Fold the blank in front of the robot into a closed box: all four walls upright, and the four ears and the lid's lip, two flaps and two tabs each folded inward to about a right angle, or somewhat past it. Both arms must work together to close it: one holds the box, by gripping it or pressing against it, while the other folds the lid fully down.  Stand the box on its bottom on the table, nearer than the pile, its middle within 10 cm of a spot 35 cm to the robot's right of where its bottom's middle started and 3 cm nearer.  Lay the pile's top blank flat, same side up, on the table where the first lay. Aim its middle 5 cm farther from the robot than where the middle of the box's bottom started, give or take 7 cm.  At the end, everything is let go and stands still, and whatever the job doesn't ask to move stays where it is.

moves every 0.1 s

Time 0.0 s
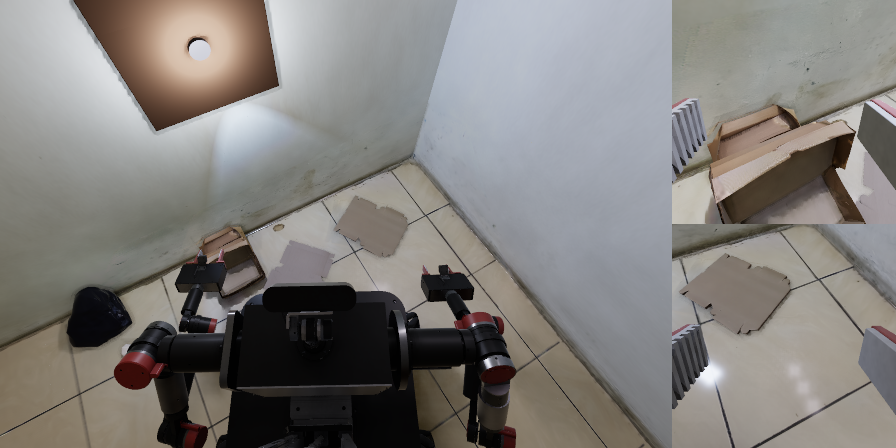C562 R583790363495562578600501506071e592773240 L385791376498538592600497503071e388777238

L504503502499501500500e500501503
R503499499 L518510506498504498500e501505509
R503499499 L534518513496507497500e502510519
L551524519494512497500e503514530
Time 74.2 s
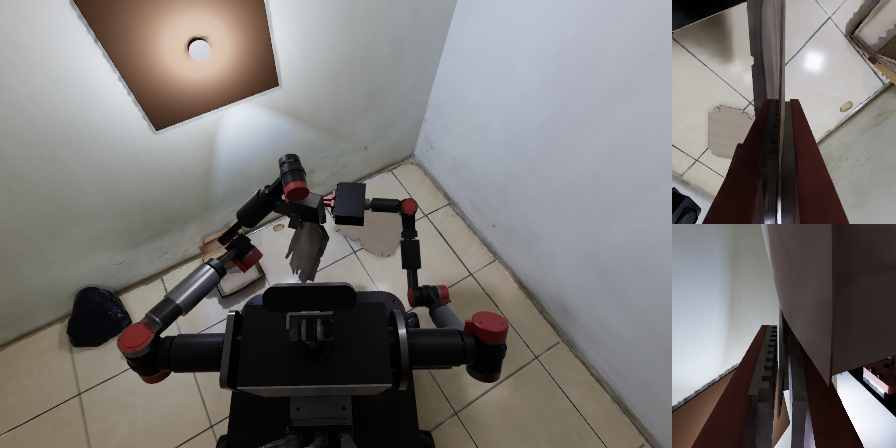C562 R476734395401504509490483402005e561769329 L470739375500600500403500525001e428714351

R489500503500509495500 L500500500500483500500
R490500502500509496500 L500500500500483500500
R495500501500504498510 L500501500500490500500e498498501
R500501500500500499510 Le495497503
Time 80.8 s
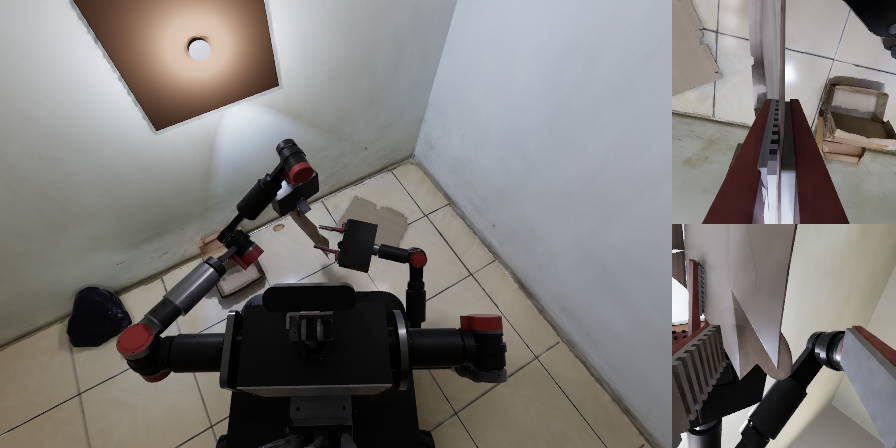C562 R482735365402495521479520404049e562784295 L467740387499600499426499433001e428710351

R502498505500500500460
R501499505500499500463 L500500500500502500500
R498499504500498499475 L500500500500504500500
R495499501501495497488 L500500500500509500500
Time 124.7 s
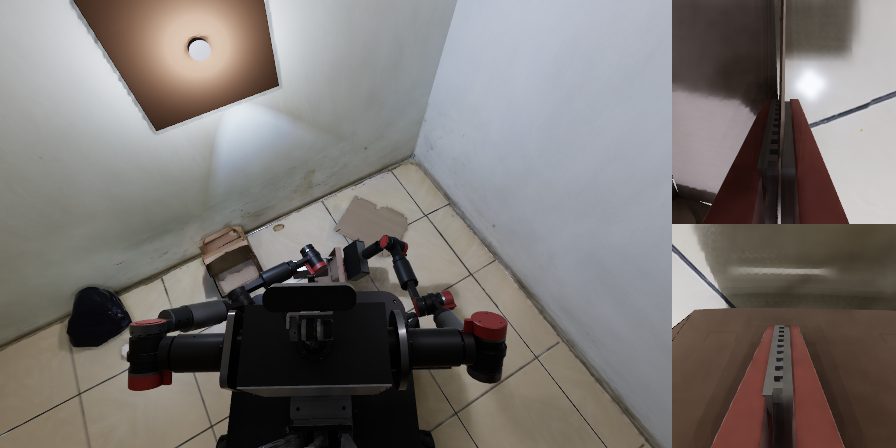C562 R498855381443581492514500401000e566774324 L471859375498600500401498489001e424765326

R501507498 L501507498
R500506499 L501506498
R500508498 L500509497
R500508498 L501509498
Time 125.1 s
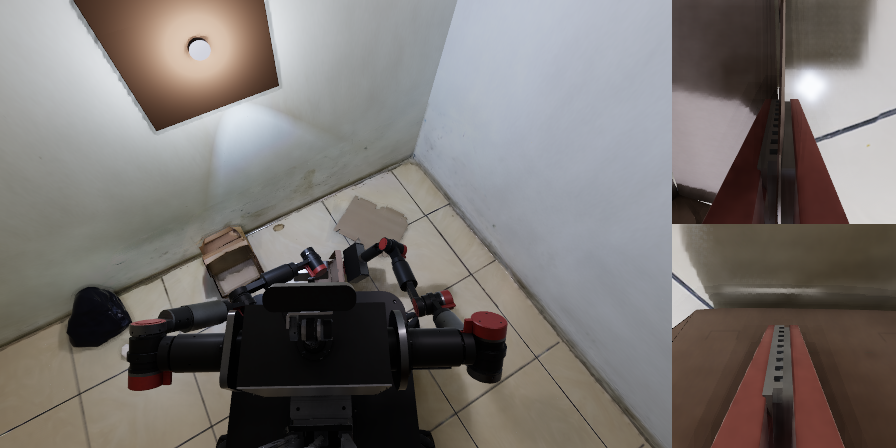C562 R498858380443582492514500401000e565774324 L471863374498600500401498489001e425764326

R500507498 L501508498
R500506498 L500507498
R500506499 L500506498
R500505499 L501505499
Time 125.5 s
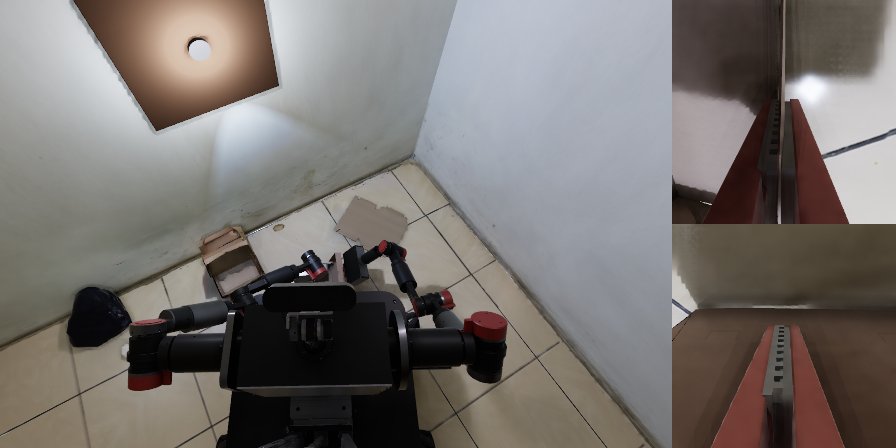C562 R498861379444582491515500401000e565774324 L471866372498600500401498489001e426764325

R500505498 L501505499
R500505499 L501504498
R500504499 L500504499
R500503500 L500504499
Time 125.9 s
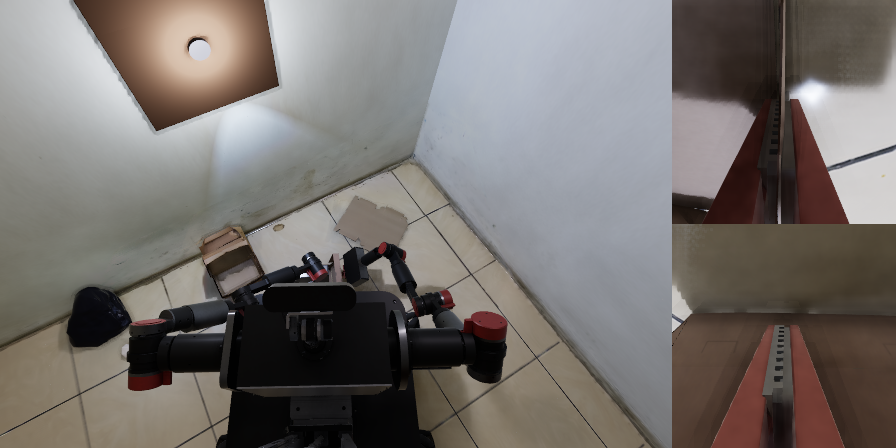C562 R498863378444582491515499401000e565774324 L471868372498600500401498489001e427763325

R500503500 L500503499
R500503500 L500503499
R500503499 L500503499
L500502499
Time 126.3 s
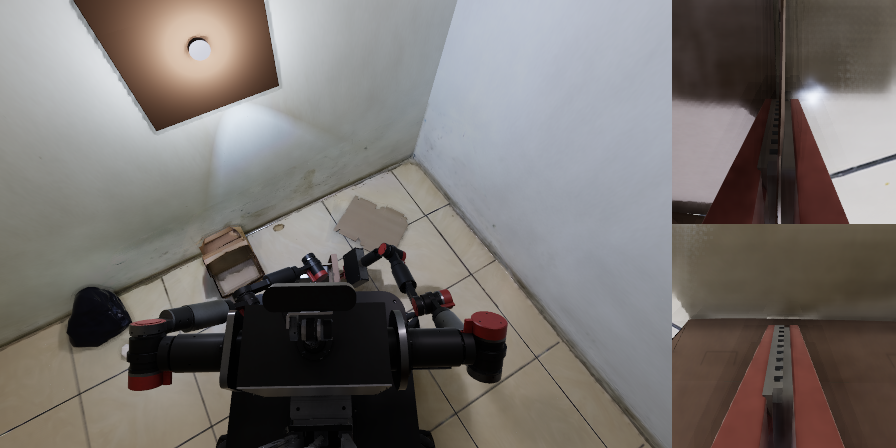C562 R498864378444582491515500401000e564773325 L471870371498600500401498489001e428762326

R500501500 L500502500
R500502500 L500503500
R500503500 L500502500
R500503500 L500502500
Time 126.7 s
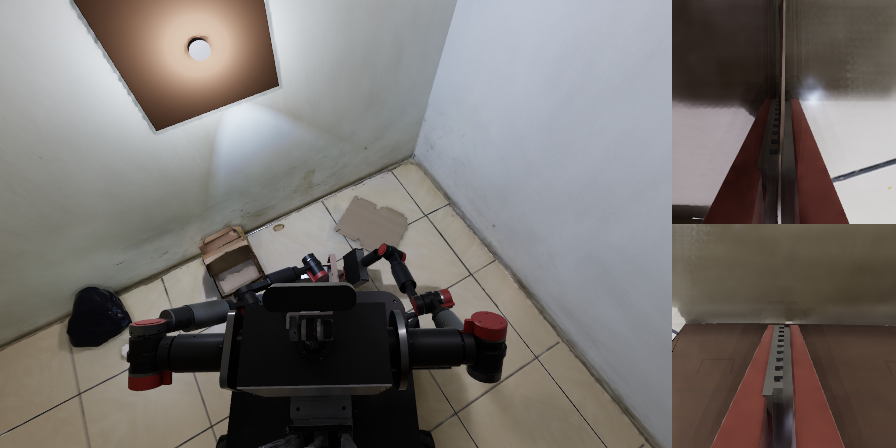C562 R498866378444582491515499401000e564773325 L471871371498600500401498489001e429761326

R500503501 L500503500
R500503501 L501503500
R500502501 L501503500
R500502500 L500502500
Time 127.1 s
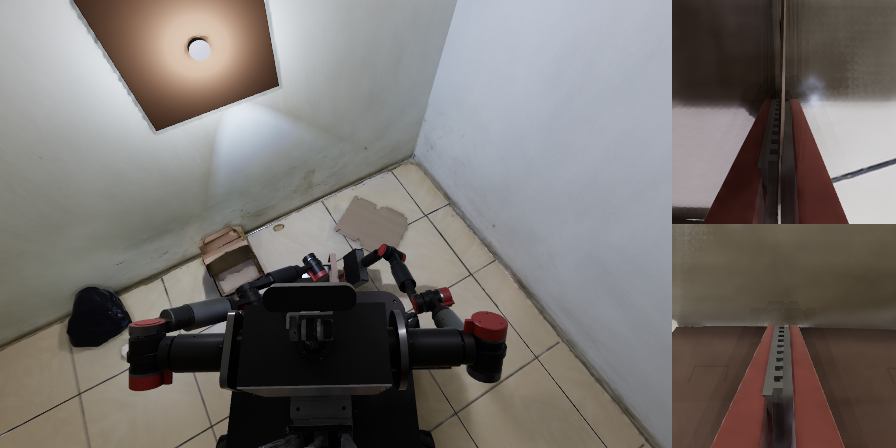C562 R498867378444582491515499401000e564772326 L472871372499600501401499490001e431759327

L500501500
hold
hold
hold
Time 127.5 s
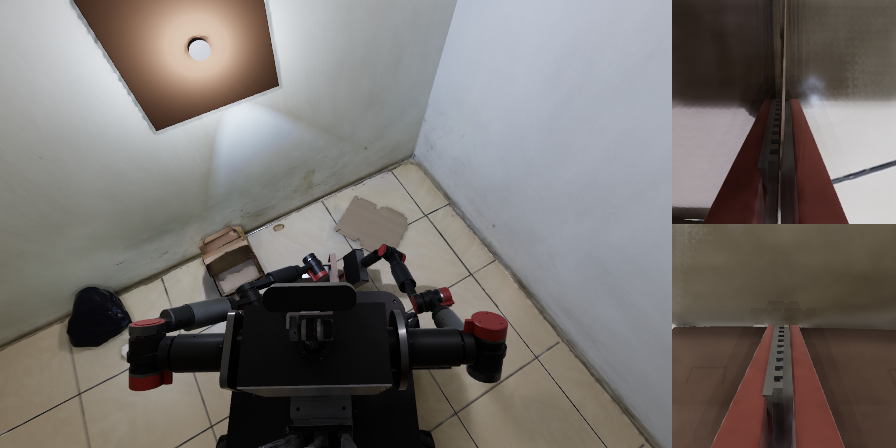C562 R498867378444582491515500401000e564772326 L472871372499600501401499490001e431759327

hold
L500500500500500500514
L500500500500500500512
L500500500500500500506
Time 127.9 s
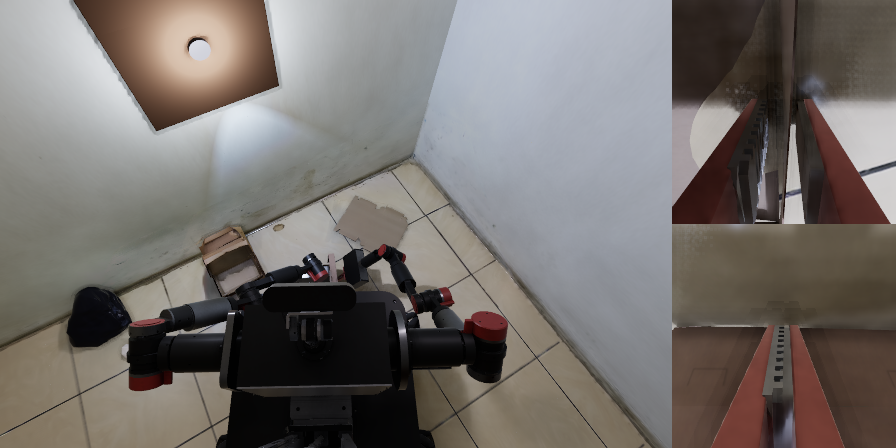C562 R498867378444582491515500401000e564772326 L472871372499600501401499490013e431759327

hold
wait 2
L500494500
L500488500
L500487500
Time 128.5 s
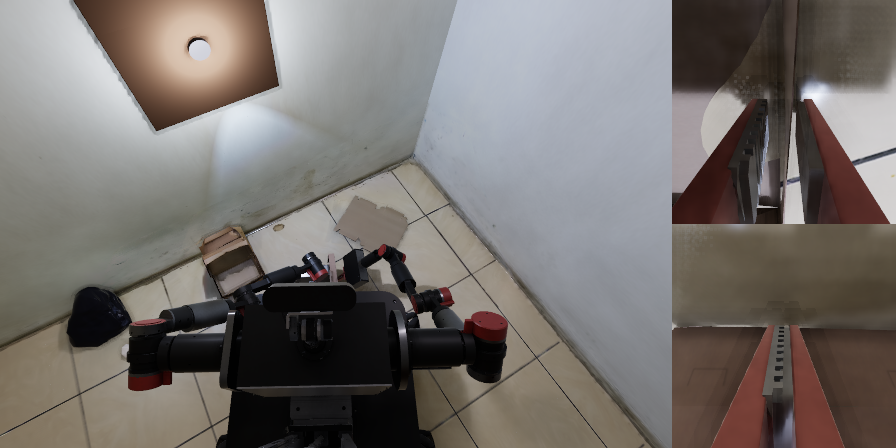C562 R498867378444582491515500401000e564772326 L472868372499600501401499489013e428762326

L499488500
L499487500
L499486500
L499487499
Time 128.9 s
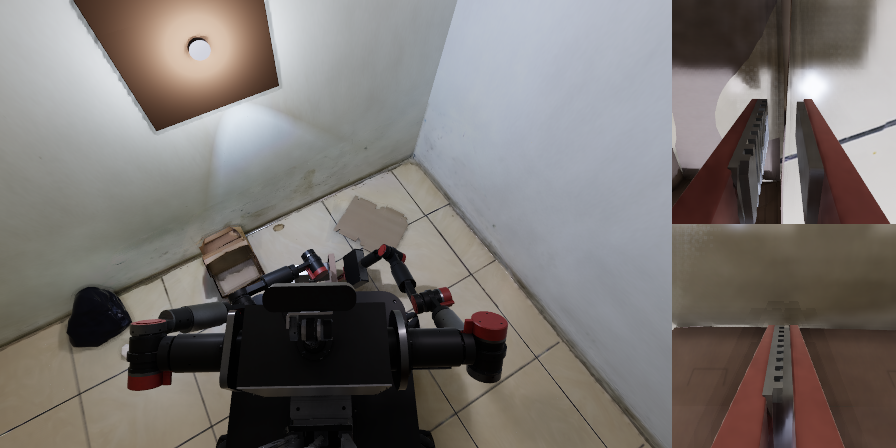C562 R498867378444582491515500401000e564772326 L472862372499600500401499489013e424766324

L500487499
L495492501499499493500
L489497503499498487500
L489500502499498490500
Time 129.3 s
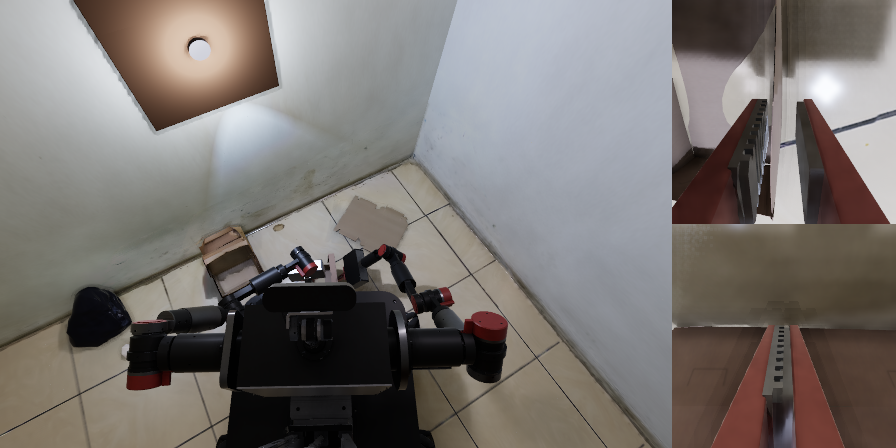C562 R498867378444582491515500401000e564772326 L469859373510599500401510488013e414772321

L488501500499497490500
L488498502499497487500
L490499502499498490500
L494507500499498490488
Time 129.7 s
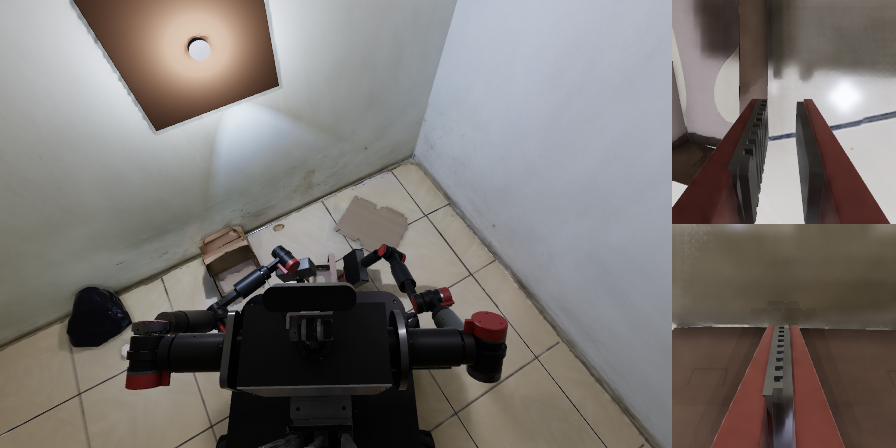C562 R498867378444582491515500401000e564772326 L466859374527596500405527484008e404777316

L499511501499497486488
L499509501499497490500
L498508500499498491500
L499508500499498489500
